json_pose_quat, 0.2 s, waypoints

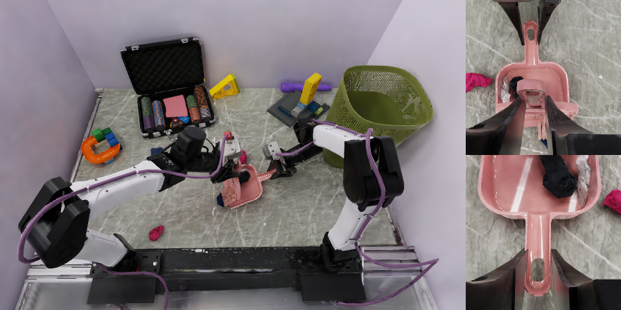R 282 -151 58, -17 76 -63, 97 26 5, 26. L 243 -25 161, 18 -89 -42, -98 -20 2, 22. Camera -124 7 858, 52 -3 -86, -2 -100 2
{"right": {"position": [0.282, -0.151, 0.058], "rotation": [0.329, -0.542, -0.721, -0.279], "gripper": 0.026}, "left": {"position": [0.243, -0.025, 0.161], "rotation": [0.344, 0.657, -0.530, 0.412], "gripper": 0.022}}

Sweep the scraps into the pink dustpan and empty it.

{"right": {"position": [0.282, -0.151, 0.057], "rotation": [0.329, -0.538, -0.724, -0.279], "gripper": 0.000}, "left": {"position": [0.249, -0.017, 0.182], "rotation": [0.331, 0.667, -0.512, 0.429], "gripper": 0.000}}
